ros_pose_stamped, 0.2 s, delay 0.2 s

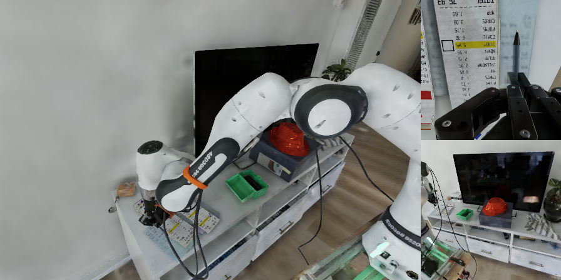R 568 -443 67, 2 -2 -100, 89 45 1, 7. Camera 644 51 731, -42 -74 -53, -89 46 5
pose: {position: {x: 0.5678, y: -0.4428, z: 0.0666}, orientation: {x: 0.524, y: 0.852, z: -0.003, w: 0.016}}
gripper: {position: 0.0073}

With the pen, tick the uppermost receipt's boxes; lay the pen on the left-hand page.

pose: {position: {x: 0.5123, y: -0.4623, z: 0.0943}, orientation: {x: 0.519, y: 0.840, z: -0.086, w: 0.137}}
gripper: {position: 0.0000}
